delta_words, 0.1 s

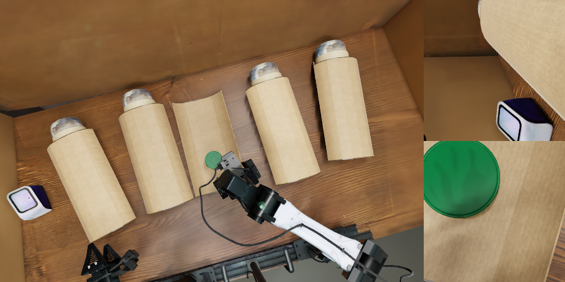R 64 889 36, -23 89 40, 85 -2 53, 92. L -337 834 -194, -44 30 85, 20 95 -24, 73. Camera 1034, 0 99 16, 100 0 0

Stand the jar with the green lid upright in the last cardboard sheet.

R right 41 up 50 near 17 tipaway 1 tipleft 1 close 1 L right 0 tipaway 0 open 1
